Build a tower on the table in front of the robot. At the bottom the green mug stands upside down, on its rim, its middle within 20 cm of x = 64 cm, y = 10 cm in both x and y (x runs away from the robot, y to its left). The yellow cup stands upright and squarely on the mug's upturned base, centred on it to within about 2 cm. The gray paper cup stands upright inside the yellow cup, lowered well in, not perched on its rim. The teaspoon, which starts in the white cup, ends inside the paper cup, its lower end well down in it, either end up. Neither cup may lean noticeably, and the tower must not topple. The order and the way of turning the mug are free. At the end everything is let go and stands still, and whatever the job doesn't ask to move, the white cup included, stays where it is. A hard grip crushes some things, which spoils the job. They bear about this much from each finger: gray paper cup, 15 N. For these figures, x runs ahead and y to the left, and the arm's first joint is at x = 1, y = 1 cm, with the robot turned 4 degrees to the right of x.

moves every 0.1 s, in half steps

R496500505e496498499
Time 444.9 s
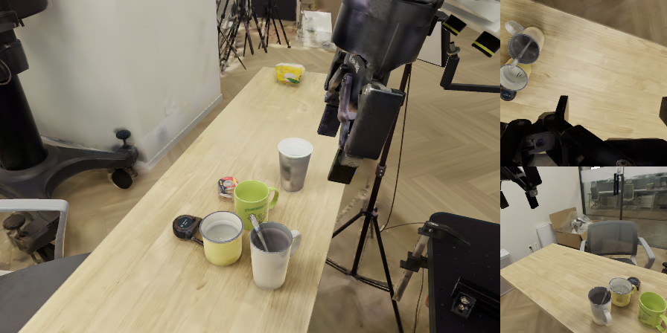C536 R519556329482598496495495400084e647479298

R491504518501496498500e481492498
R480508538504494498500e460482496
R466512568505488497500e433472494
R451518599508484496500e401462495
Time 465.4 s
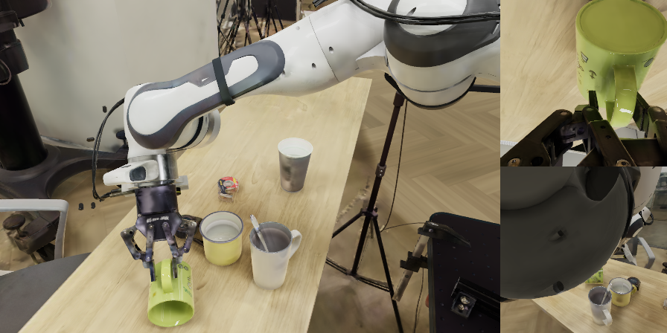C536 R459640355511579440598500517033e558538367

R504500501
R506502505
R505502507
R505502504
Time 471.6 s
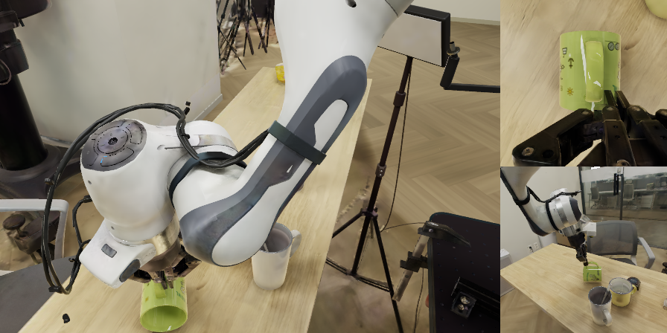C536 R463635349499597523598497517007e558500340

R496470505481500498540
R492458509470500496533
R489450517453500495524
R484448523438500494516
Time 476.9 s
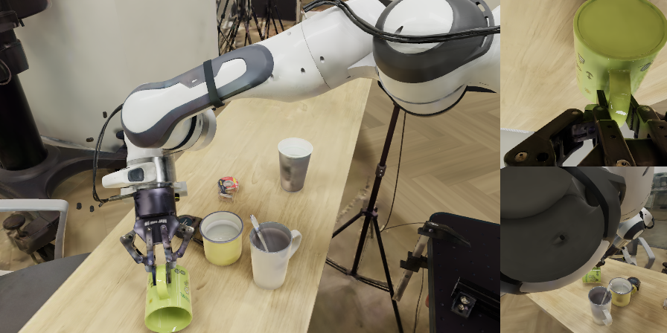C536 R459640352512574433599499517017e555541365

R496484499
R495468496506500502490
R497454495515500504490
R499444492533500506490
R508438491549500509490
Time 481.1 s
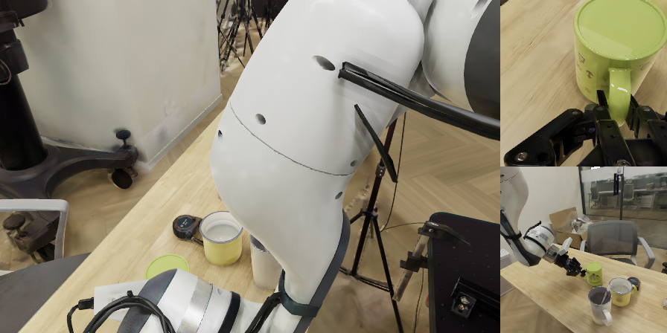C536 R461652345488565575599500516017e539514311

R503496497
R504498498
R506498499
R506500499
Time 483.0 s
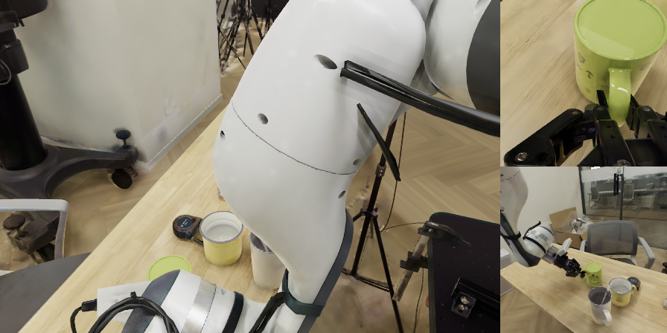C536 R462652345488565575599499517022e539514311

R493518499499500502527
R493518499499500502519
R496518499499500502511
R496518499
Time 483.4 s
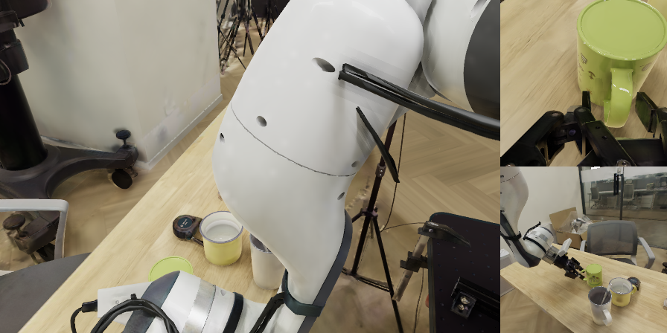C536 R462653345488565575599499517045e539514311

R496514499
R496510499
R494504501
R496498499
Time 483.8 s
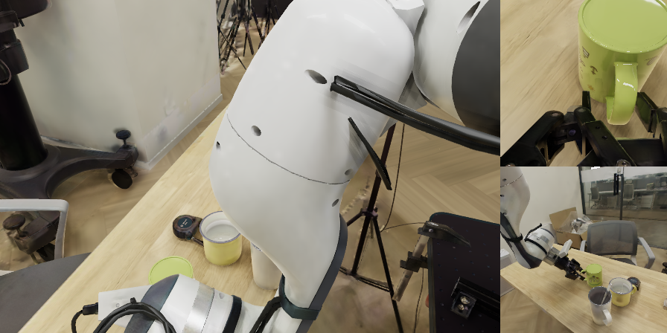C536 R462655345488565575599500517045e538516312

R498496499
R501496498
hold
R503492493
R504486485
R508466468
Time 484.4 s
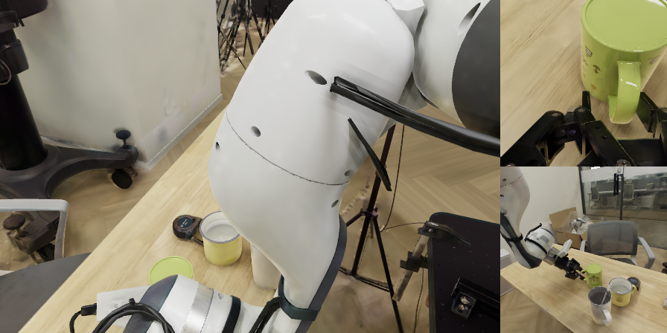C536 R461655344487565575599500517045e538515311

R512446453498502499500
R522414454490504497500
R537390461481508492500
R549378506467508486500
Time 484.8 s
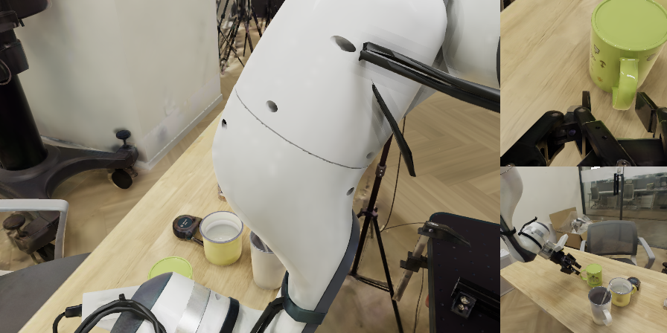C536 R459646338487568572599502517045e542510311

R556376548454510484500
R562400602443510482500
R564422637437510482500
R563450651434510483500
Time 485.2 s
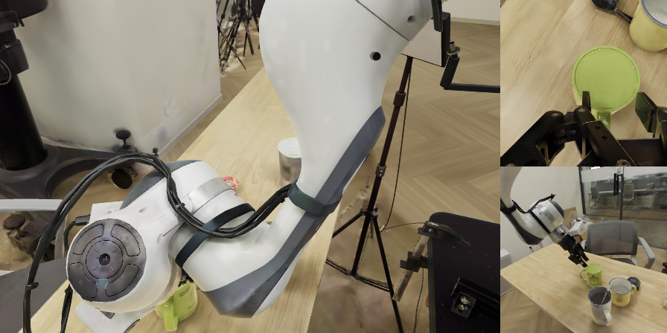C536 R464632353496585553599498511045e553498323

R555470648433508484500
R546492637432508486500
R531506628432506489500
R513520608438504491500
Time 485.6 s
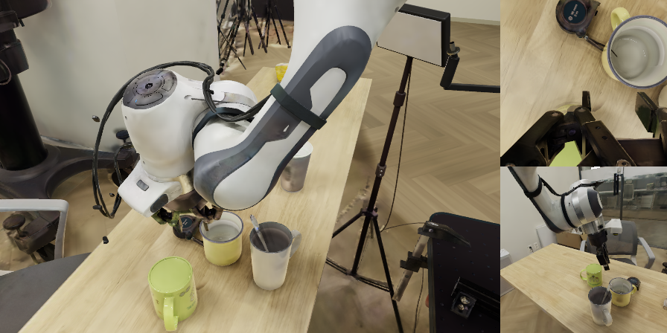C536 R472629379504597524600495506045e562497340

R504534591445504492500
R497540554457502493500
R488540524465500495500
R487528494475498496500
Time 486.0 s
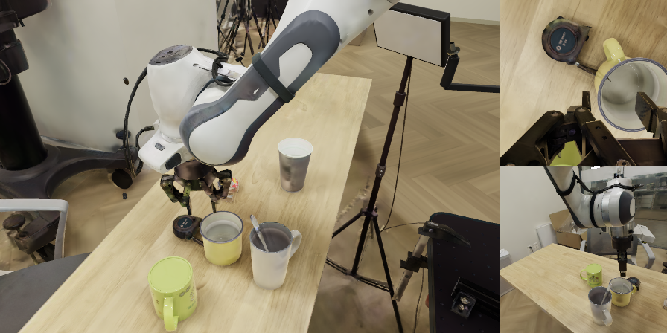C536 R473634393506600508600494504045e563504352

R486514479481498495500
R490502474485498496500
R493496474487498497500
R499494476490498497500
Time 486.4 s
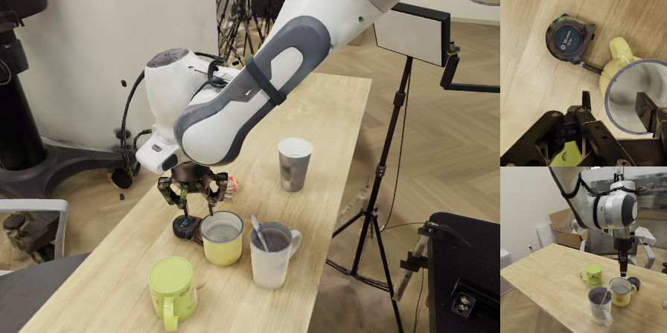C536 R472636393506600505600494505045e562507353

R500496477488498496500
R501496483490498497500
R500498490493498499500
hold
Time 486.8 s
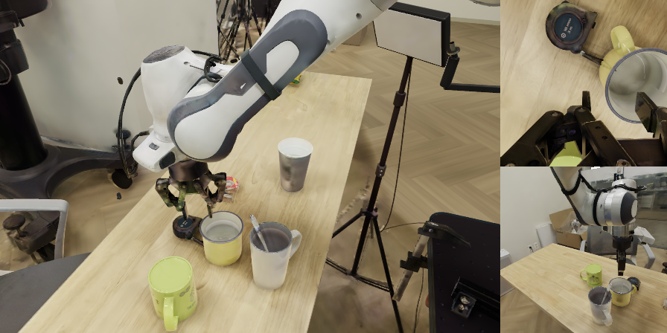C536 R472635390507600501600493506045e562507354

hold
hold
hold
hold
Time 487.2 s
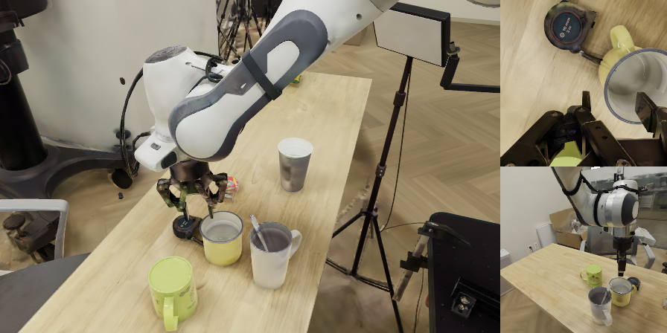C536 R472636390507600500600493506045e562507354

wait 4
R502506501
R503514500
R503532500
R506548499
R506564502
R502576507
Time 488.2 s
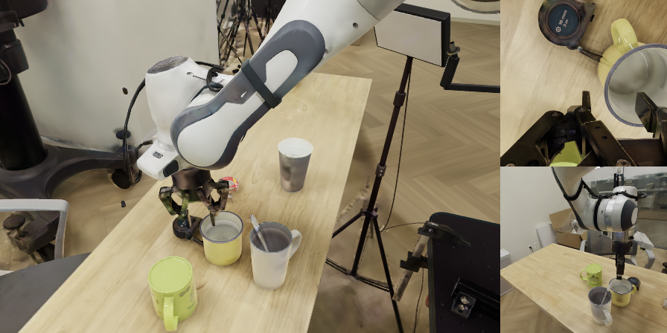C536 R473641389508600498599492506045e561510355

R501572511
R498564512507500501500
R494548513509498502500
R493534515509498502500
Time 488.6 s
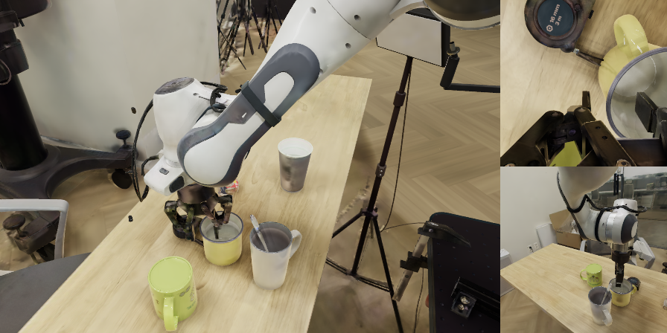C536 R474649388508600496600492506045e560514357

R492520517510498500500
R492512517510500500500
R492506517510500500479
R494504513510500500479
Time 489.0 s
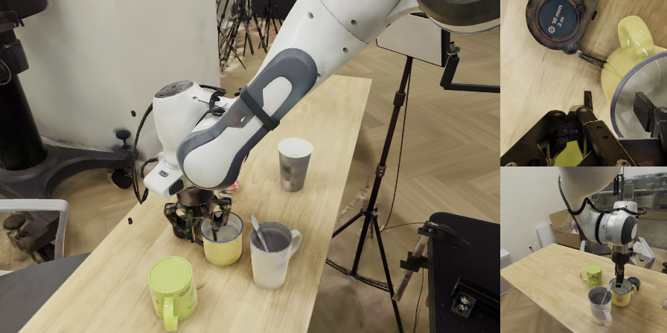C536 R474650388508600497600492506037e559515357

R496502515510500500482
R497502513510500500491
R499502514510500500476
R499502514510500500476
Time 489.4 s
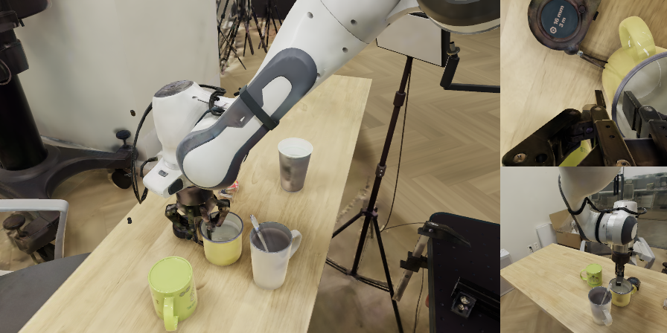C536 R473650388508600497600493506016e559515357

R500502513510500500479
R500502513510500500488
R501504511510500500494
R500502510507500501494
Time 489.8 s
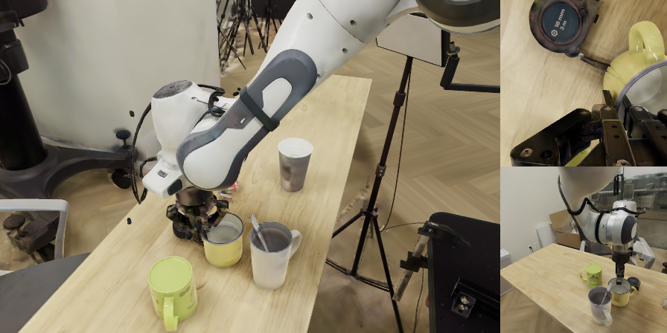C536 R473650389508600498600492506006e559515357

R501502508507500501494
R501502508
R501502508
R502502507
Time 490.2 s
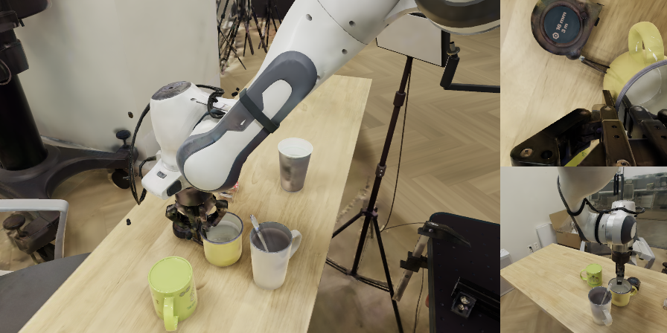C536 R473650390508600500600492506006e558515357

R505502504
R504494501
R504484501
R503452497
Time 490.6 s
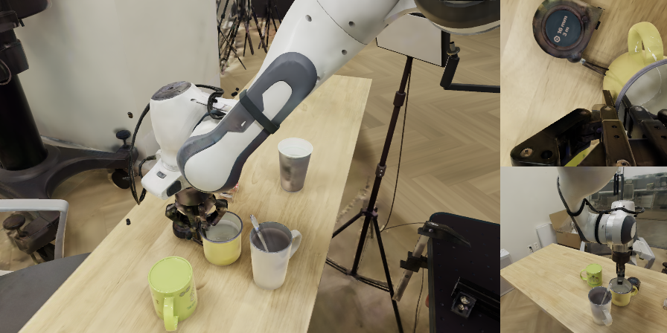C536 R472650390507600501600493505006e558514356

R500420490
R490376471
R482342452
R468330415495500496494
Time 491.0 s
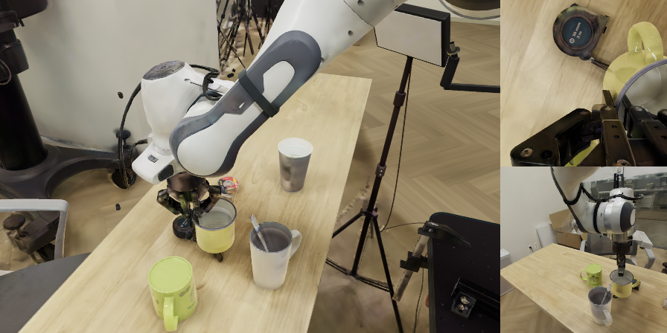C536 R468638390505600504600495506006e560509353

R457334388492500494494
R444364365492500494494
R436394353492502494494
R434436362492502494494
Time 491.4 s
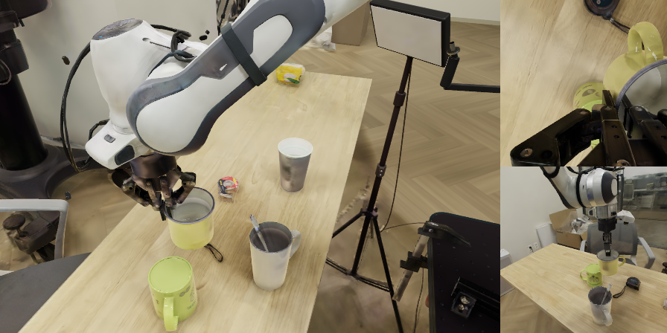C536 R458620373505600505600495507006e559501345

R436466376491502495494
R449496407489502494494
R462518433489502494494
R475530461489504494494
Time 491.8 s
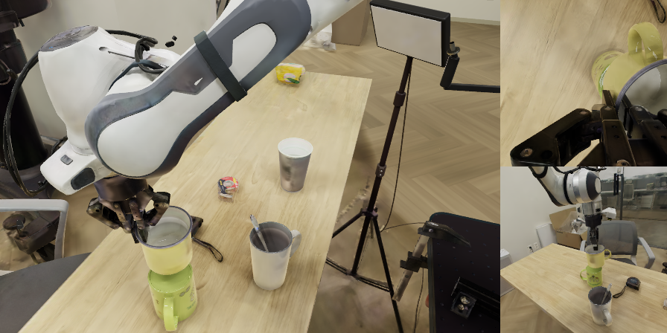C536 R451619359505600505600494507006e555503340

R485534480489504494494
R489522491491502495494
R491510495493502497494
R489498494
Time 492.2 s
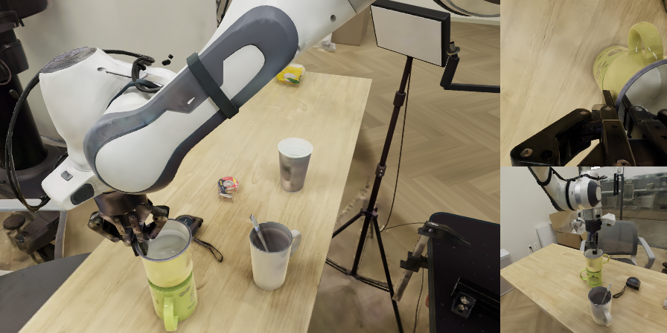C536 R451625358507600503600493506006e553506341

R489490494
R489486494
R491486492
R491486492
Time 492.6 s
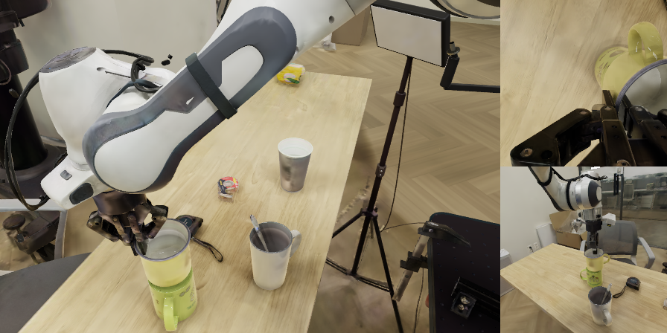C536 R450625359507600503600493506006e552507341

R495490491
R498492490
R502496488
R502498491
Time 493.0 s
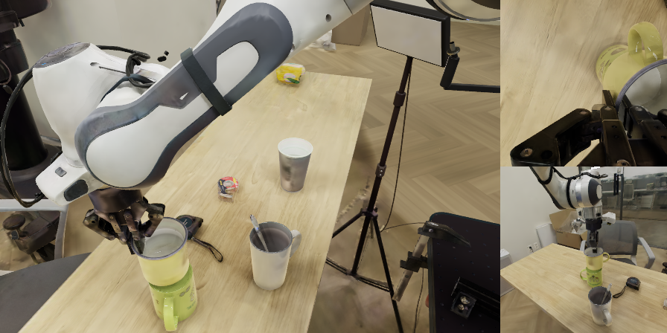C536 R449624358507600502600492505006e552507341

R502500494
hold
hold
hold
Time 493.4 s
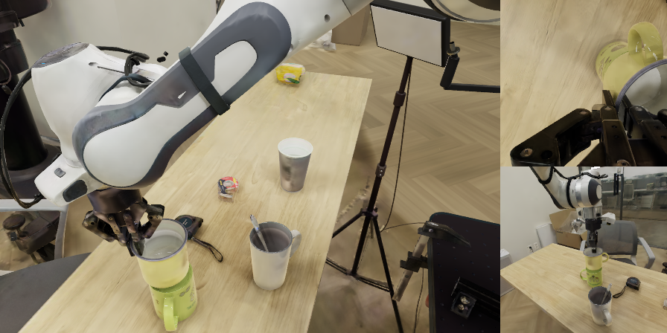C536 R449624357508600501600492506006e552507341

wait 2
R502500501
R502504501
R504510501
R506514499
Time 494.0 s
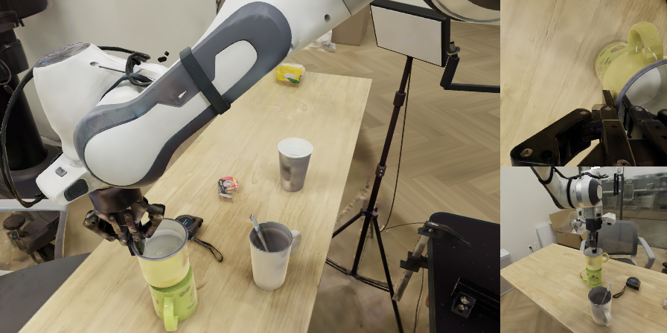C536 R449624358508600500600492506006e552508341

R506518499
R506520499
R504518501
R502516501
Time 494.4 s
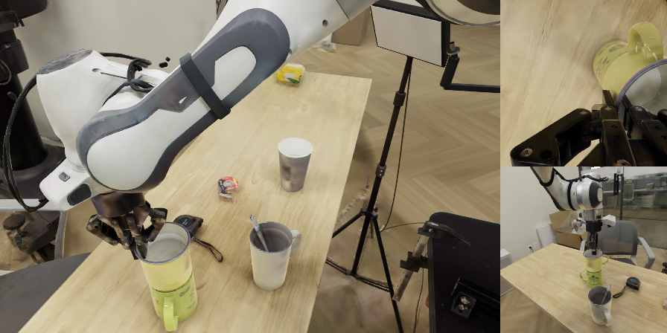C536 R450626357509600499599491506006e552508342

R502510501
R500508503
R500508503503500503534
R500508503503500503534
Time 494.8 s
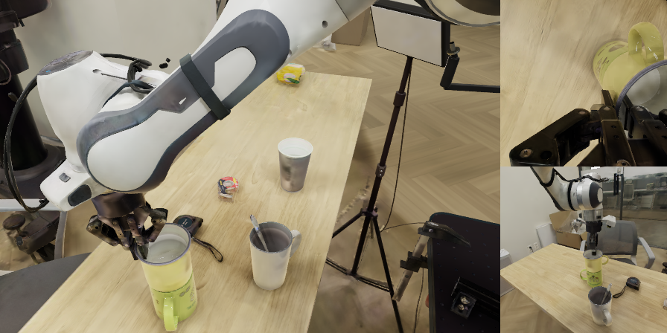C536 R450626357509600499599491506012e552509342

R500508503503500503532
R500508503503500503524
R500508503503500503515
R503508503503500503507
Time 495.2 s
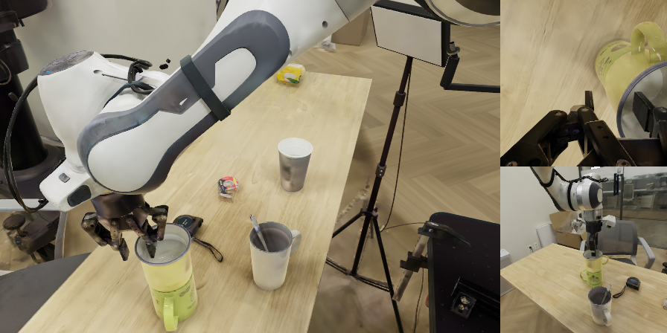C536 R450627357508600499600492506040e552509342

R505508504
R505504504
R505500504
R502496504
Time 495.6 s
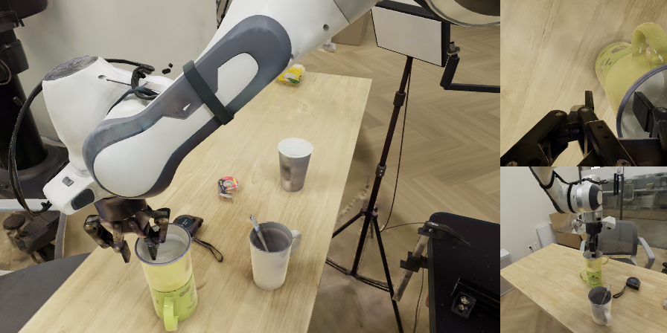C536 R450628357507600500600493506040e552509342

R502494501
R502494501
R502494501
R500486500
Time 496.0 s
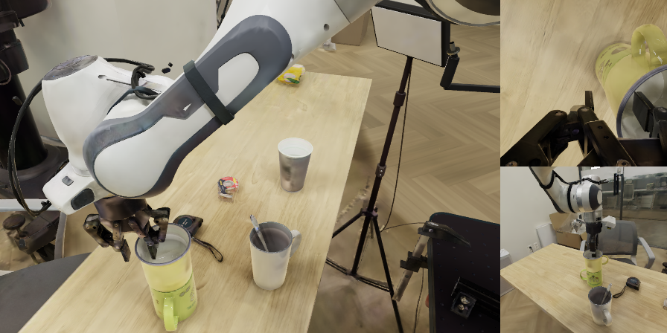C536 R450628358507600501600493506040e552508342

R501478498
R502452501
R503428503
R519410521
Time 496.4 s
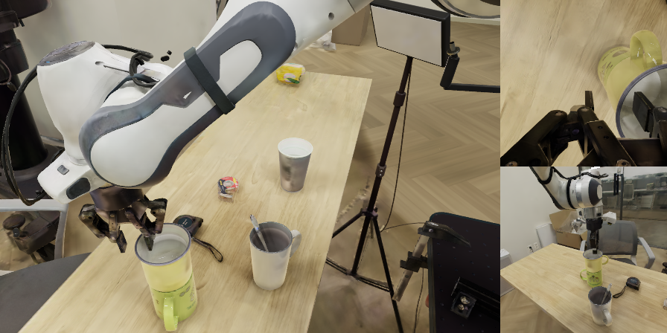C536 R449622359506600503600494505040e553506341

R535400536498500493500
R563418569495502491505
R585444592490504490505
R604476613489506488500
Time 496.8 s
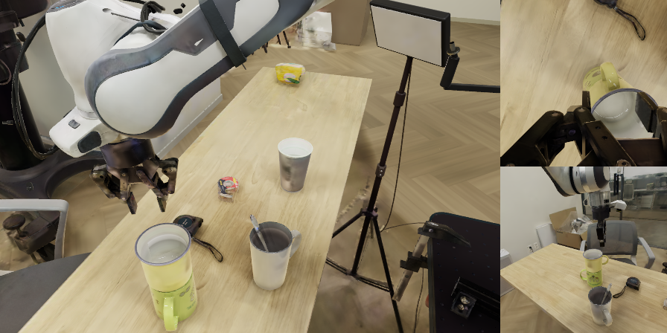C536 R456610372508600506600492502045e559500342

R613498625489506488500
R617512628489506488500
R614516626489506488500
R611516623489506488500
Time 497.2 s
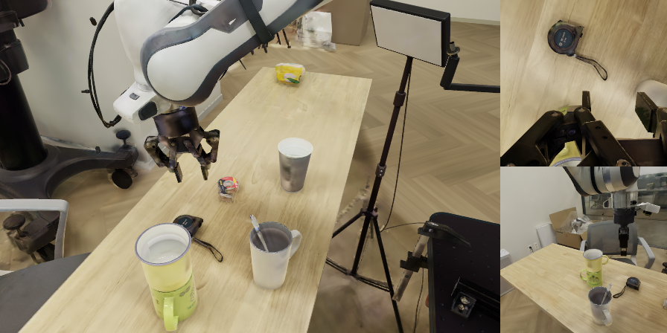C536 R473612395513599505599487497045e565498348

R607514622489504488500
R604514623489504488500
R600516625489504488500
R595520628488506490500
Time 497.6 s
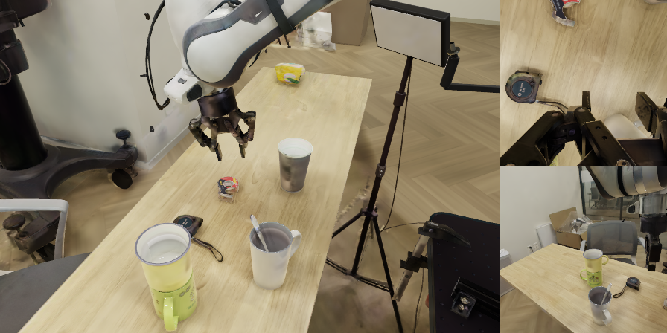C536 R491613416519598504598481493045e570499354

R588526633488506490500
R584534638488506490500
R581542638488506490500
R570546626488504493500
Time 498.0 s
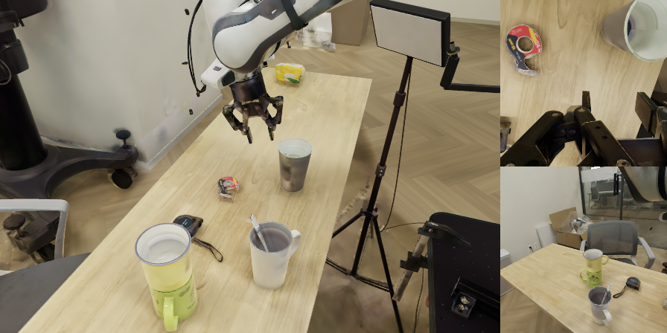C536 R508616437525597502596476488045e573504360

R559546615489502494500
R537540584491500495500
R521534560491498495500
R502524532493496497500
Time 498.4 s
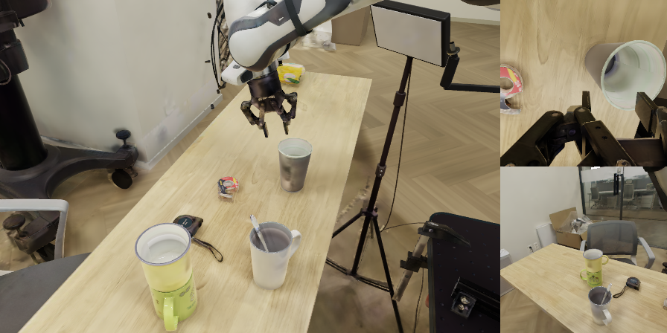C536 R517621450526596500596474486045e574511366

R490516515491496498500
R488510506493496499500
R487508503493496499500
R490508500493496499500
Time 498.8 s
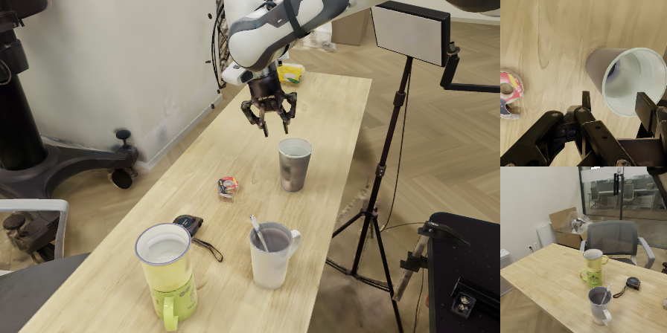C536 R517621451526596500596474486045e573513367

R488508498491496498500
R487508500493496499500
R485504503
R488498506
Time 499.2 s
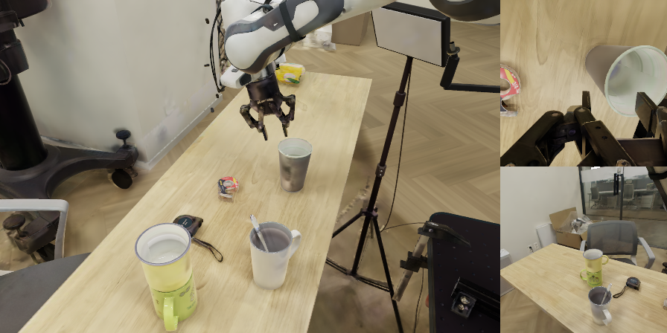C536 R516623451528596497595472489045e572516368

R491494505
R496492502
R498494499
R500498497
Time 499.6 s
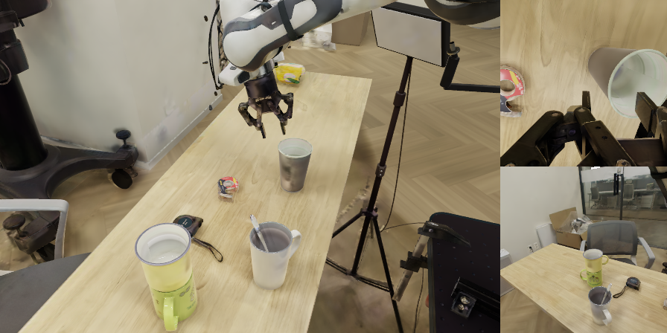C536 R515622452527596497596472489045e572517369

R501500496
R502500494
R502500494
R501500496
R503500497
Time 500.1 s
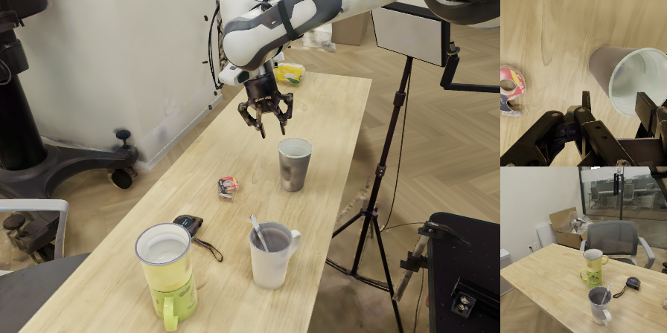C536 R515622452527596497596473489045e572517369

R503500497
R504500498
R504500498
R504500498
R504500498
R504500498
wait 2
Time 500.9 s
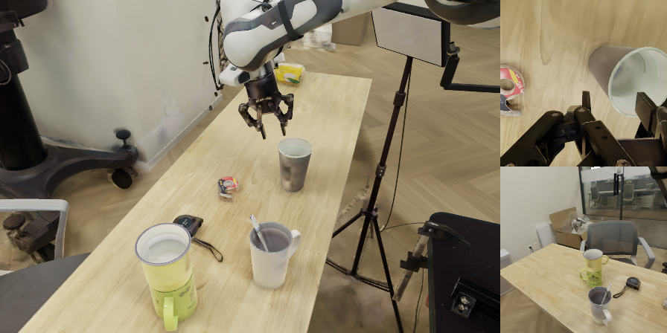C536 R515623451527596497596473489045e572517369

hold
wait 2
R503504500
R504512501
R510530500
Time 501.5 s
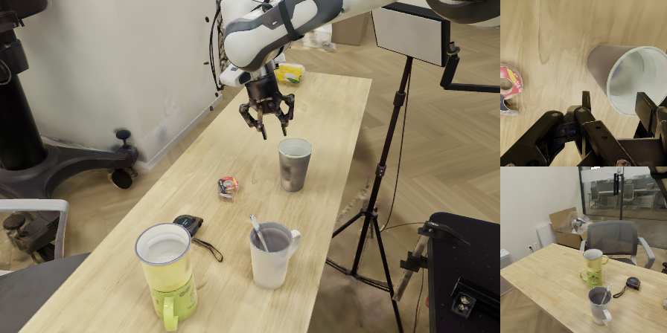C536 R516623451528596496595472489045e572517369

R513544503
R515560504
R517570508
R512570510
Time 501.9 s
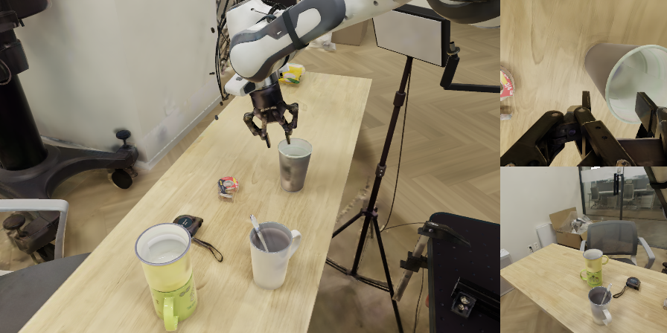C536 R519630450527596495596472490045e573517370

R511566512
R504552514
R501540514506500499500
R497526516506500499500
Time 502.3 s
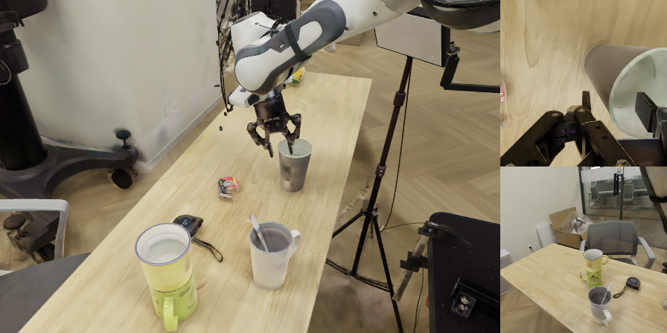C536 R521636449527596494596473490045e573519371

R496518517507500501500
R496514517507500501464
R496514517506500499464
R497514516507500498467
